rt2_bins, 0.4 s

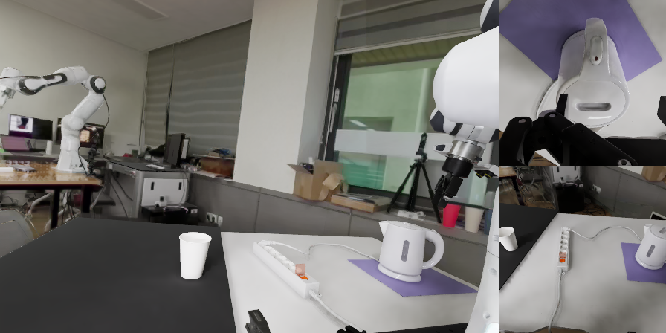R 507 -500 266, 17 20 -97, -76 65 0, 88. Camera -154 377 364, 96 -29 -5, -28 -95 12

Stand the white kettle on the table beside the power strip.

0 130 127 106 143 116 128 78
